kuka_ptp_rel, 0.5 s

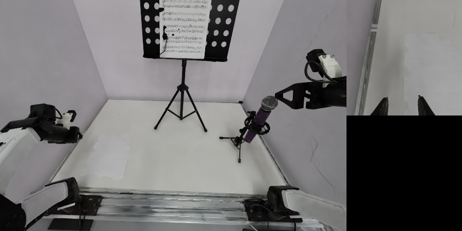R joints 3 55 104 -79 -10 -6, 196 -357 442, 83 23 -51, -26 96 0, 84. L joints 20 50 45 -50 8 11, 231 458 164, 56 7 -82, 10 -99 -1, 37. Camera -178 1 665, 76 1 -65, 3 -100 1

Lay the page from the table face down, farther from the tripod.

R: GRIP(84.4)
L: PTP_REL {A1 -0.02, A2 -0.15, A3 0.18, A4 -0.15, A5 0.15, A6 0.21}
L: GRIP(37.0)
